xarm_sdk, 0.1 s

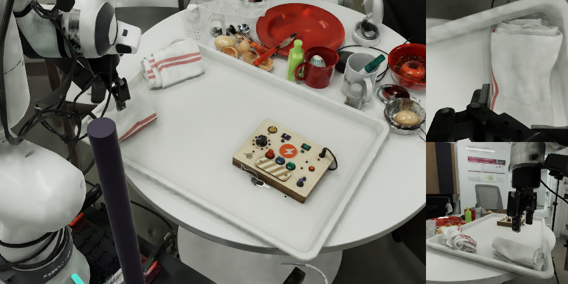R 395 193 112, -1 1 -100, 25 97 1, 83. Camera -223 -510 1024, 54 36 -76, 56 -83 0
arm.set_servo_cartesian([395.4, 192.9, 112.3, 179.7, -0.5, 165.3])
arm.set_gripper_position(846)

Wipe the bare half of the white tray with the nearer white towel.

arm.set_servo_cartesian([400.9, 193.6, 113.8, 179.8, 0.3, 164.7])
